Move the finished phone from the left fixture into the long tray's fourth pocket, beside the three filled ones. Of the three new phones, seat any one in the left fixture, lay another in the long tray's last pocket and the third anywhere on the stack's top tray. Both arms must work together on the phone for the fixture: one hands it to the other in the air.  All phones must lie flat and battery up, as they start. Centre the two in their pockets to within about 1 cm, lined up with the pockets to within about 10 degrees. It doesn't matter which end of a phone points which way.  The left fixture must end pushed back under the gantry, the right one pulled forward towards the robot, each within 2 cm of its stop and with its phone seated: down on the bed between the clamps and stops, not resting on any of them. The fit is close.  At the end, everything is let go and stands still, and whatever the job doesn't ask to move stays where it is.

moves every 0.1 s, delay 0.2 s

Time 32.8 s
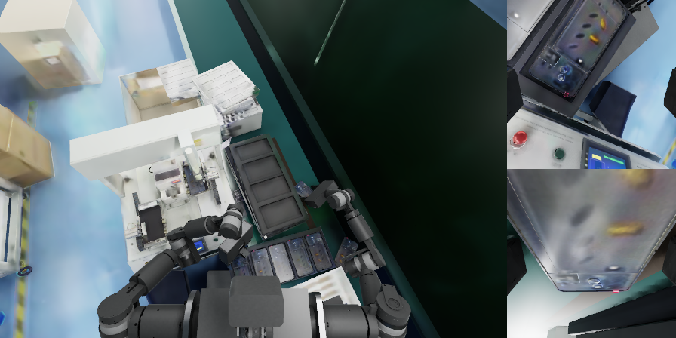C563 R576818381462585537430500429075e622758287 L487777287500593462441470425087e431739302

R500500500500500500460
R500499500500500500460
hold
hold
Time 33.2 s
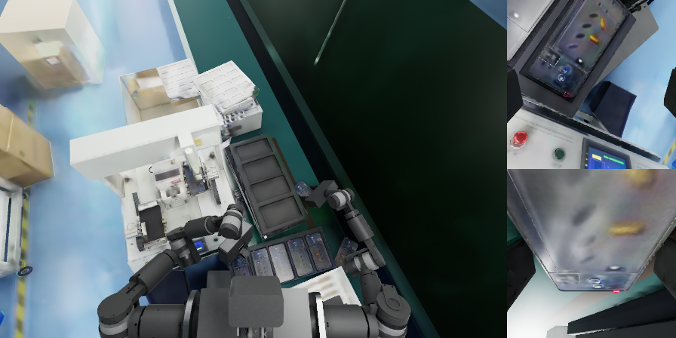C563 R575817380462585536430500428075e623757287 L487777287500593462441470425087e431739302

R500489500
R500478500
R503465496500504500490
R507454492500508500490
R509452491500509499490
R509450491501510499490
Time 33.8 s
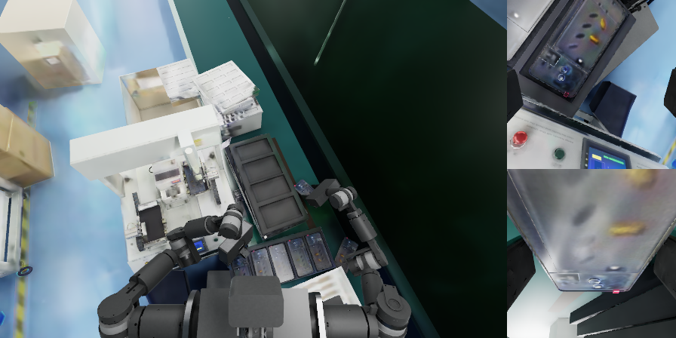C563 R576804378464585538426499433075e625755288 L487777287500593462441470425087e431739302

R509448490501510500490
R510449490500510500490
R509448490500510500490
R509448490501509500490
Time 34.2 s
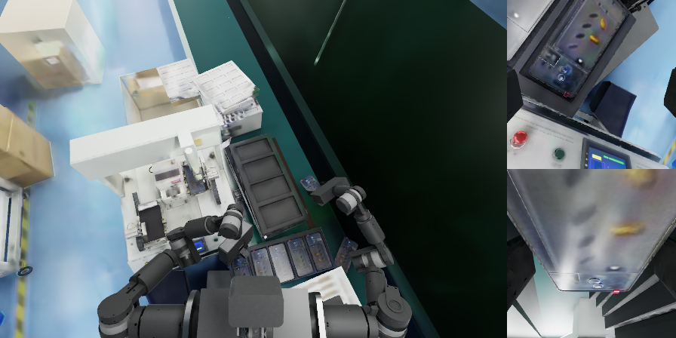C563 R580783374471586543416499445075e629751290 L487777287500593462441470425087e431739302

R509449490501509500490
R508448490501510500490e491481518
R507450490500510500490e486480519
R507449490500509500490
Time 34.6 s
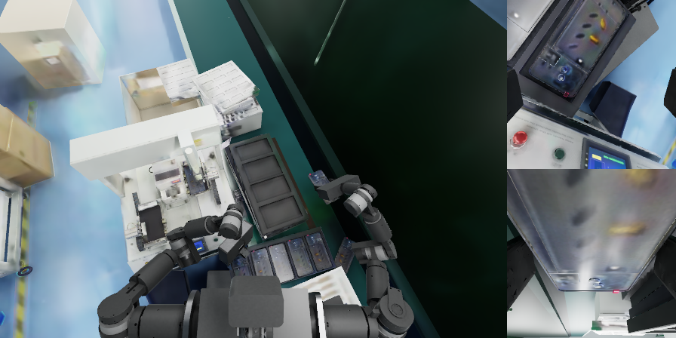C563 R584761369478585547409500459075e629743295 L487777287500593462441470425087e431739302

R504471495501505500490
R501492499
hold
hold
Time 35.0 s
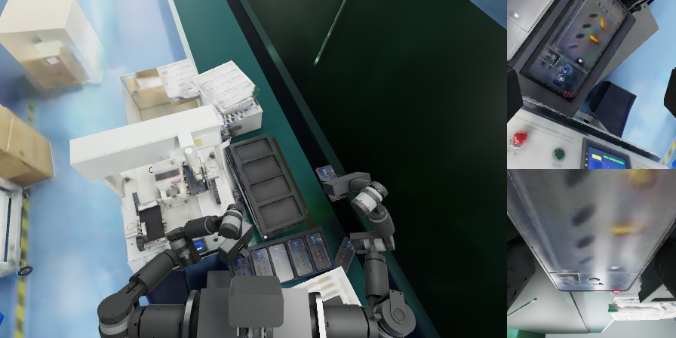C563 R586747367482585550406500466075e625737301 L487777287500593462441470425087e431739302

R492502498e495501502
R472507493498500499490e484503505
R449513485498499498490e469504508
R432514476e458507508
R423513468499498499490e450507507
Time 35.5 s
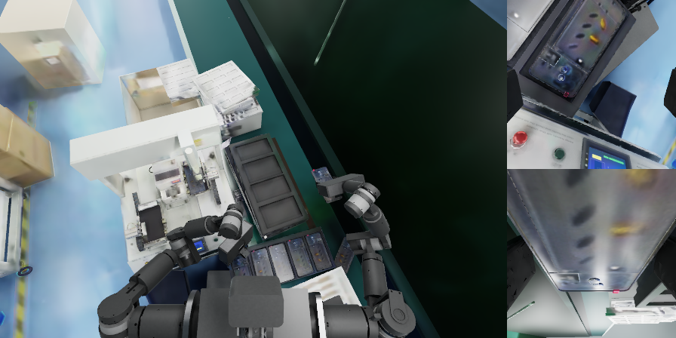C563 R570751362483586548406500467075e615738302 L487777287500593462441470425087e431739302

R424510463500498500490e449505504
R431506462502498501490e452504500
R446502467502498501490e461503498
R468500478e476501498
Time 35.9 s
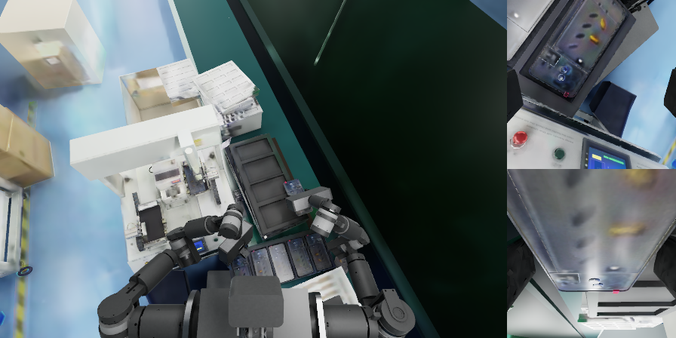C563 R543755349482586548406500465075e600740304 L487777287500593462441470425087e431739302

R489500492e492501499
R498500499
hold
hold
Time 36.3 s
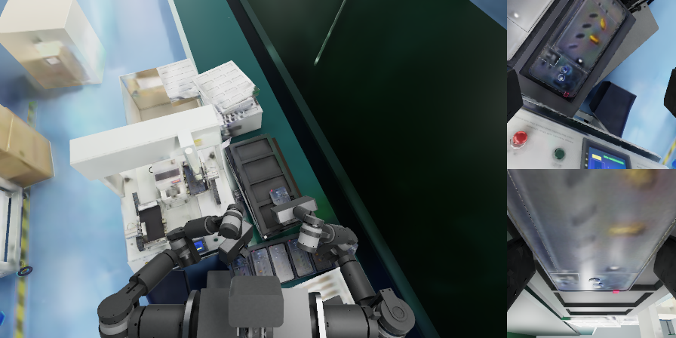C563 R534755343481585549407500464075e592741303 L487777287500593462441470425087e431739302

hold
R500505500e503505498
R500515500e507511495
R500517500e508512494
R501509500e504507497
hold
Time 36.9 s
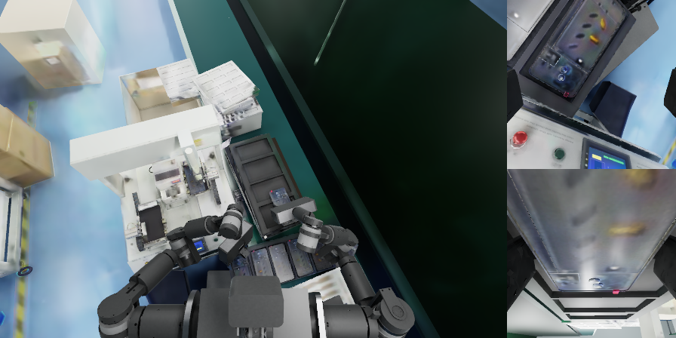C563 R534759343481585549407500464075e593743302 L487777287500593462441470425087e431739302

hold
hold
hold
R500500500500500500514
R500500500500500501512
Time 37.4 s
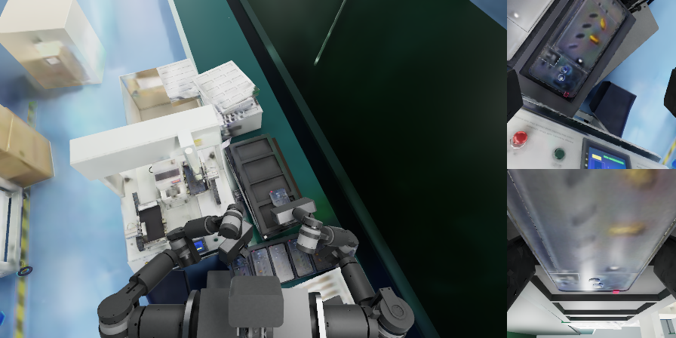C563 R534759343481585549407500464076e593744302 L487777287500593462441470425087e431739302

R500500500500500500507
hold
hold
hold
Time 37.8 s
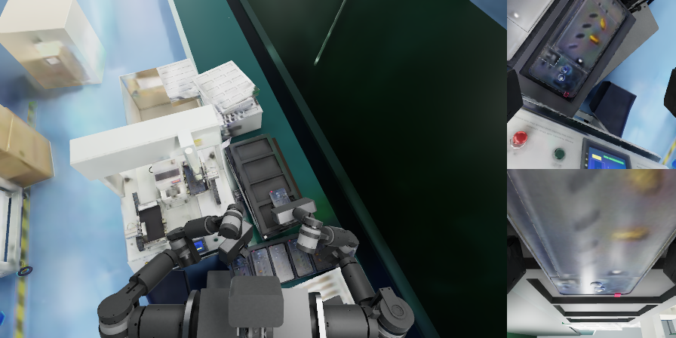C563 R535760343481585549407500464087e593743302 L487777287500593462441470425087e431739302

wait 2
R500491500
R500482500
R515476502503498503500
R531473504505496506500
R540472506506497507500e524508497
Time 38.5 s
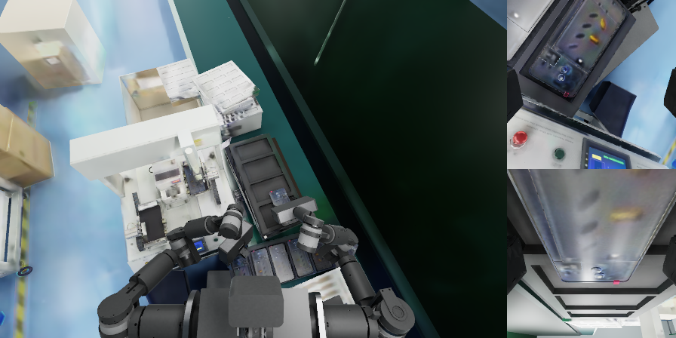C563 R537753343479584550407499463087e595742303 L487777287500593462441470425087e431739302

R541472507506497507500e521509496
R539472506506496507500
R540471506507496507500
R539472506507496507500
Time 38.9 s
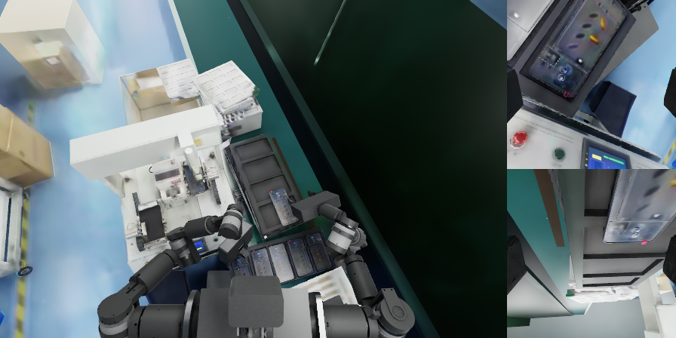C563 R554741346467576555410493457087e605743302 L487777287500593462441470425087e431739302

R539472506506497507500
R522483503503498504500e511498500
R505496501
hold
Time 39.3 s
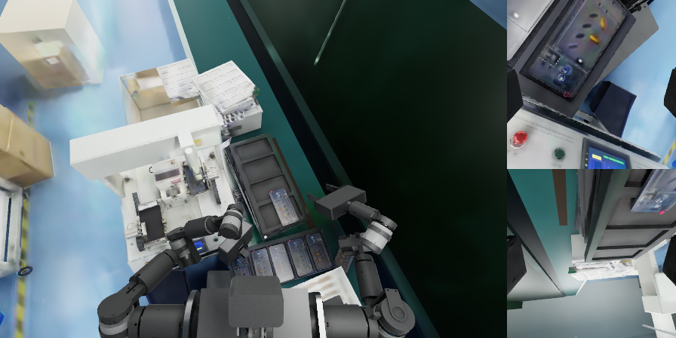C563 R568731348458568560413489452087e615743301 L487777287500593462441470425087e431739302

hold
hold
R504508500498502500500e503504497
R514528498491507501500e512513489
R526554493483514502500e523523478
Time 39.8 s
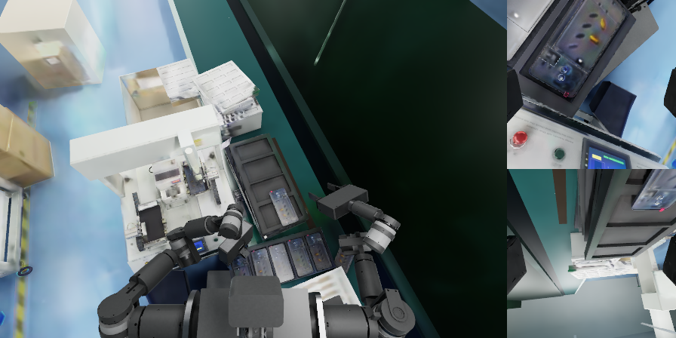C563 R568732348458569559413488452087e617745299 L487777287500593462441470425087e431739302

R537577484476519502500e533531465
R546592471471523501500e539532454
R552597456468526499500e542528446
R555596442467528497500e542521440
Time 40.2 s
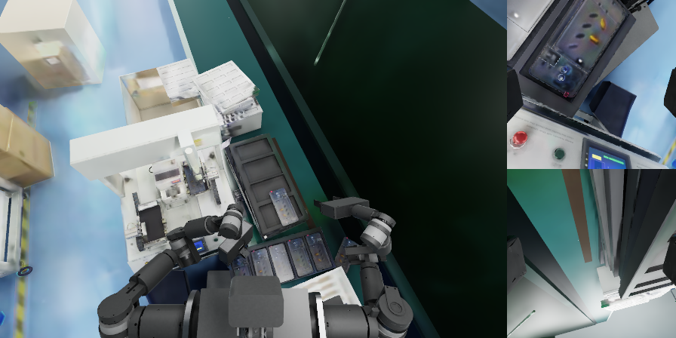C563 R583762341470585543405474485087e628754286 L487777287500593462441470425087e431739302

R555588431469527494500e540513438
R552574427472525492500e536504442
R544557430476521492500e529497451
R534538443482515493500e522494463
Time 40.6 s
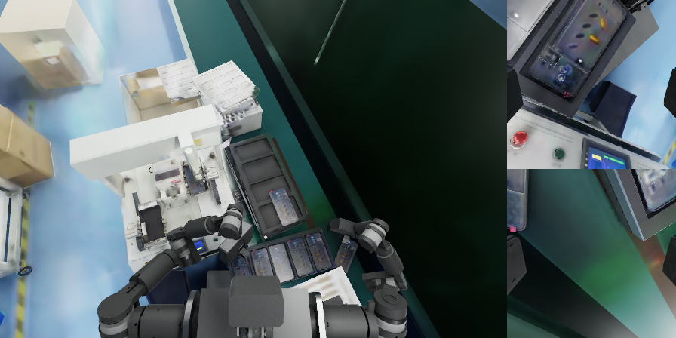C563 R606799314488599508407486535087e644761264 L487777287500593462441470425087e431739302

R521520466490509496500e513494479
R508508487496504498500e505498492
R501502497
R500500500
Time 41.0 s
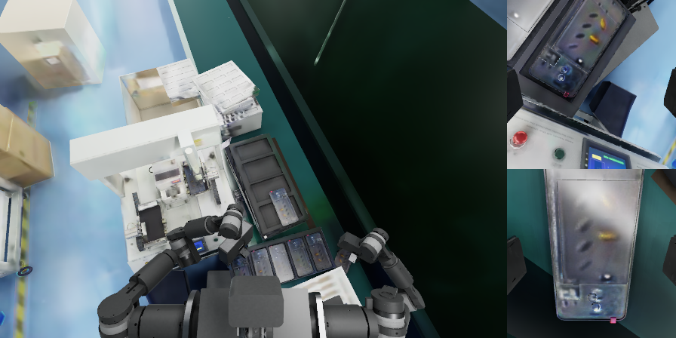C563 R616810298495600492413500550087e651759252 L487777287500593462441470425087e431739302

hold
hold
R500506501501500500500e500502495
R500520502505501497500e498505486
R500529502507501496500e497507478
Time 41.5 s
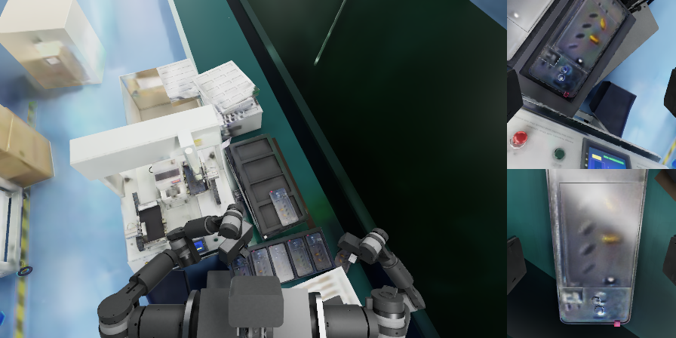C563 R616810299495600493414500550087e651760250 L487777287500593462441470425087e431739302

R500523501505500497500e497505482
R500510499e499502492
hold
hold
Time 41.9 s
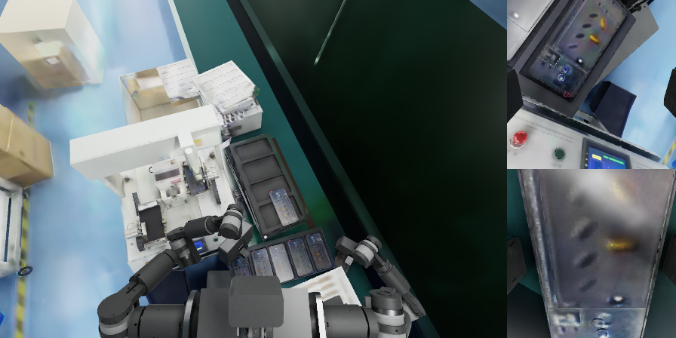C563 R616819299500600500414500551087e650761245 L487777287500593462441470425087e431739302

hold
hold
R500500500500500500460
R500500500500500500460
R500500500500500500460
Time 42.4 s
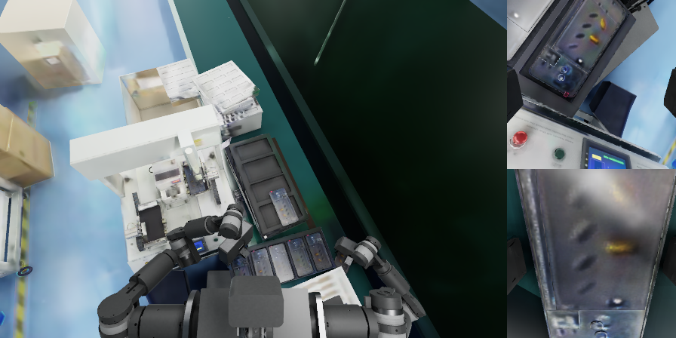C563 R616819299500600500414500551075e650761245 L487777287500593462441470425087e431739302

R500500500500500500460
R500500500500500500460
hold
hold
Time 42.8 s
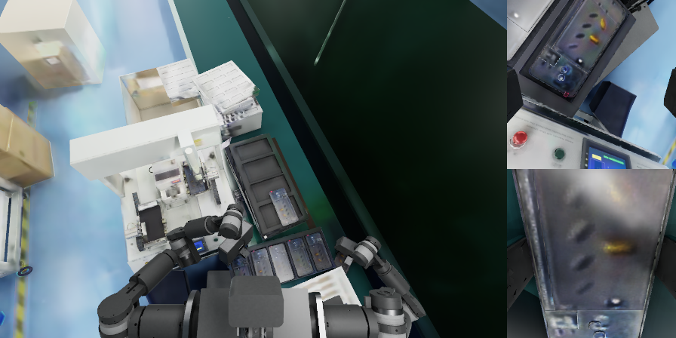C563 R616819299500600500414500551075e650761246 L487777287500593462441470425087e431739302

R503497505
R505493510
R510488516
R512485521
R505468505495494501490
R496454487490489502490
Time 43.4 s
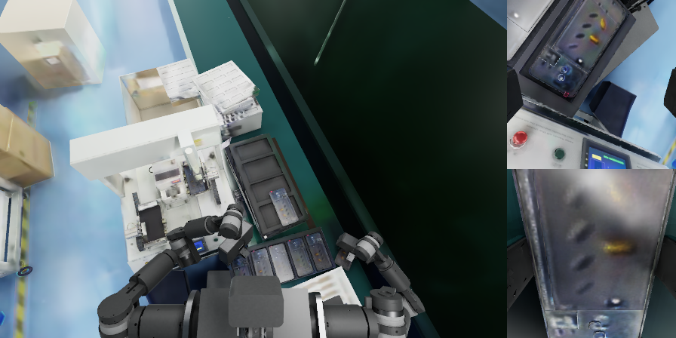C563 R619815305500600500414500550075e650760252 L487777287500593462441470425087e431739302

R494449481488488503490
R493446482488487503490
R494446482488486503490
R494447482488487503490
